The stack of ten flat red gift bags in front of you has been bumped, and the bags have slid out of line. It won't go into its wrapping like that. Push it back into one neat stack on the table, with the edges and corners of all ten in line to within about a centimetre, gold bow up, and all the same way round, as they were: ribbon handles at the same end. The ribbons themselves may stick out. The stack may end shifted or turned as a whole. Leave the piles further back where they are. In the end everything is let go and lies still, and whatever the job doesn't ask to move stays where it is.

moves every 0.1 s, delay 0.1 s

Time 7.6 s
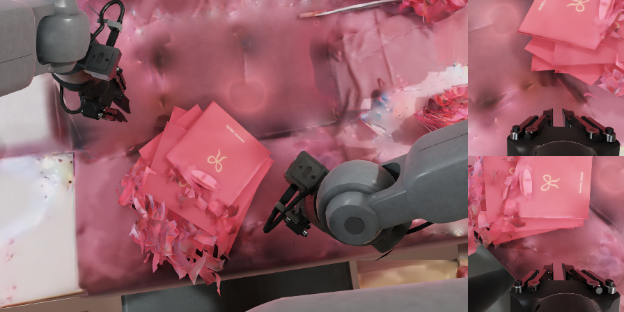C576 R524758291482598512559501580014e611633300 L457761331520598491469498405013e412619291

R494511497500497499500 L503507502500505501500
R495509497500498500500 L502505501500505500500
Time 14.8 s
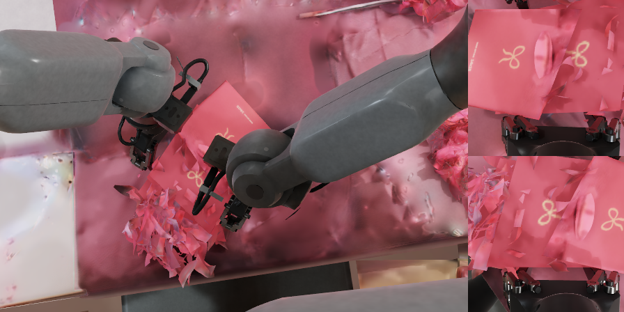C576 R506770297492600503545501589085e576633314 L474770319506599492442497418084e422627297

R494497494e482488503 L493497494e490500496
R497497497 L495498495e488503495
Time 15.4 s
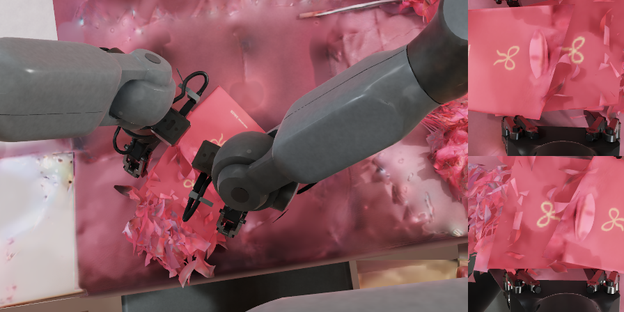C576 R504769294495600502543501590085e570630315 L471769316503600494441497420084e419626295

R496499495 L497498496
R496499496 L497498496
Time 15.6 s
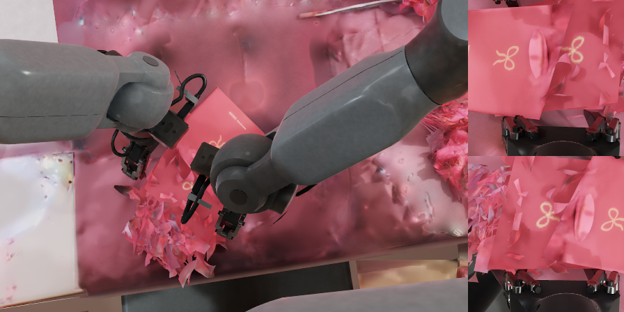C576 R504769293495600502543501590085e569630315 L470768315503600494441497420084e418626295

R496499496 L497499496
R497499497 L498499498e494501497
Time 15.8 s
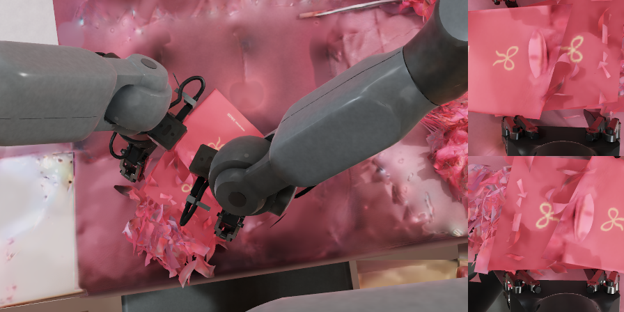C576 R503769293495600502543501590085e569630315 L470768314503600494441497420084e418625295

R498499498 Le495502498
R499499499
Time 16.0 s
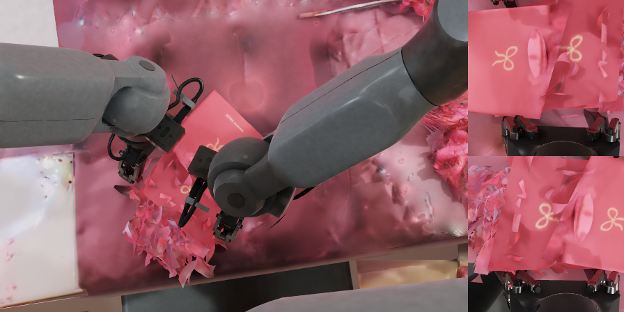C576 R503769292495600502543501590085e569630315 L469768314503600494441497420084e417625294

R499500499
hold
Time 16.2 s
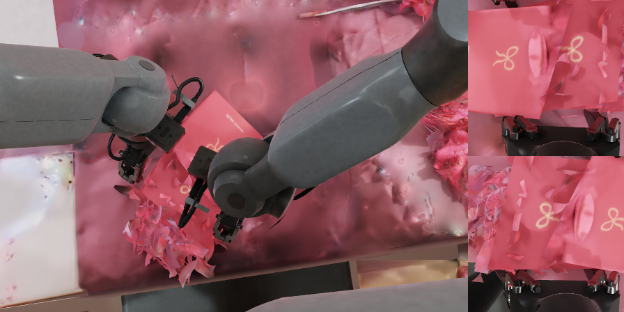C576 R503769292495600502543501590085e569630315 L469768314503600494441497420084e416626294

hold
R498500499 L500500501
R496500499 L499501503
R496501499 L499502504
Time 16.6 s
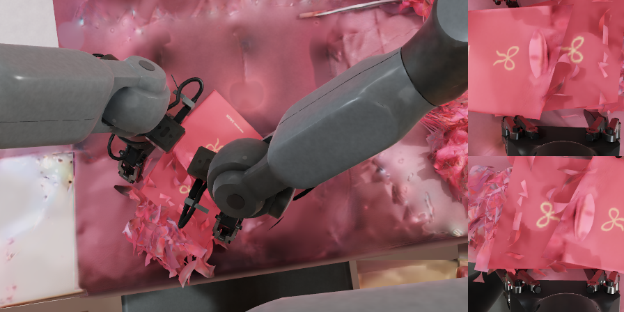C576 R503769292495600502542501591085e568630315 L469768314503600494441497420084e416626294

R497502500 L499503504
R502501500503500506500 L499502502496499495500
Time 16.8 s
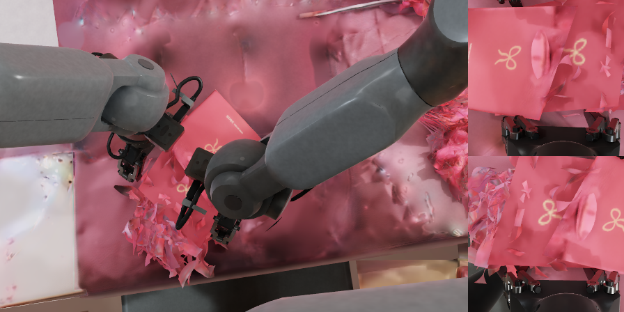C576 R502769292495600502542501591085e568631315 L469768314503600494441497420084e416626294

R507500499506500512500 L499500501492498490500
R520499501504495509500 L494499500495493492500
